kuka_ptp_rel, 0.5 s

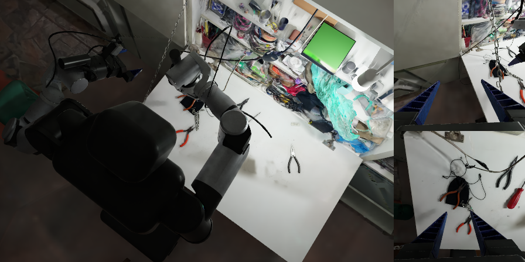R joints -93 -17 77 -72 -80 81 -21, 375 54 115, 11 0 -99, 14 -99 2, 59. L joints 25 36 27 -142 56 59 97, 340 319 197, 78 -22 -59, -27 -96 -1, 103. Camera 60 -203 1276, 17 13 -98, 58 -81 0

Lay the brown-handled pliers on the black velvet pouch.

END
